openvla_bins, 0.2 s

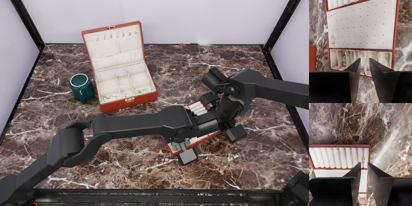R 218 80 753, -3 54 84, 44 76 -48, 12. L 74 118 748, 4 21 98, 43 88 -20, 16. Camera 721, 0 -58 -82

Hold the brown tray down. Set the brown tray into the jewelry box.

127 130 133 123 131 127 36 128 129 133 128 128 128 46
